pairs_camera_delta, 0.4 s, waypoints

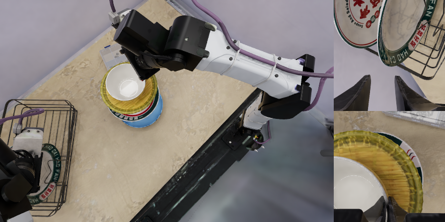R -85 -121 541, -51 -17 84, 73 -61 32, 5. L -398 193 489, -59 11 80, 81 10 58, 29. Camera 767, -1 -24 -97

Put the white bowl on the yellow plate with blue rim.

R: position x=-1 y=-1 z=-3 rotation rx=-0.1 ry=-0.3 rz=+0.2 grip=+31 | L: position x=+0 y=+0 z=+0 grip=+1
